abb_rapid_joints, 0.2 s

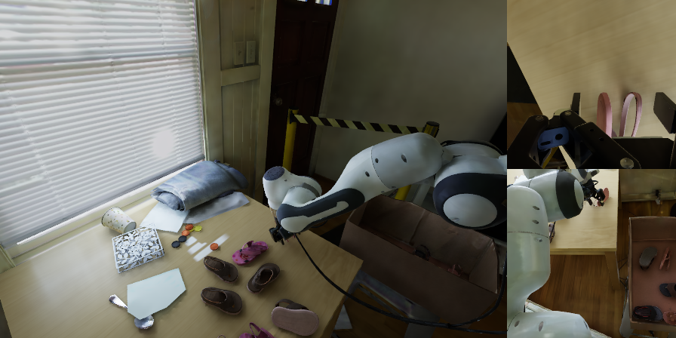R joints 25 74 -6 -60 -13 125 36, 684 207 25, -2 -30 -95, 6 95 -30, 74. Camera 176 702 754, 73 -45 -52, -51 -86 3
MoveAbsJ [24.6,73.7,-5.6,-59.7,-13.3,125.0,35.8], vmax, fine, tool0;
g_MoveTo 73.7;

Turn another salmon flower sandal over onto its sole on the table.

MoveAbsJ [24.3,73.6,-5.4,-60.1,-13.1,126.3,35.7], vmax, fine, tool0;
g_MoveTo 33.1;
